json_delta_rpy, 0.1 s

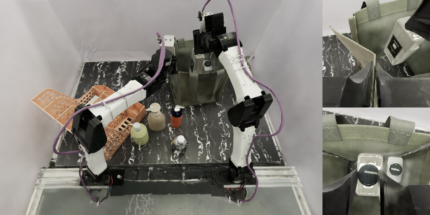R 529 -159 292, 80 15 -58, 20 -98 1, 33. L 451 -35 289, 92 -33 -22, -30 -94 16, 3. Camera -125 10 846, 51 2 -86, 0 -100 -2

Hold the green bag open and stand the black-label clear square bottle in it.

{"right": {"position": {"x": 2.2, "y": -1.7, "z": -13.8}, "rotation": {"roll": -0.1, "pitch": 0.3, "yaw": 0.1}, "grip": 0.00}, "left": {"grip": 0.00}}
